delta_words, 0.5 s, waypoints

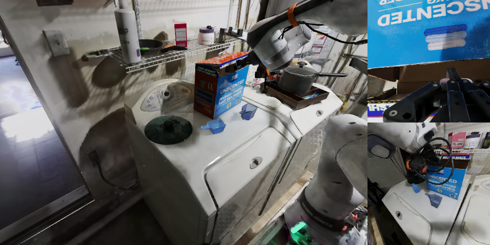R 269 298 901, -42 59 69, -86 -1 -51, 0. Camera 566, 0 58 81, 100 -1 0

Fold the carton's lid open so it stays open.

R left 16 up 92 away 26 tipaway 3 tipleft 1 open 1
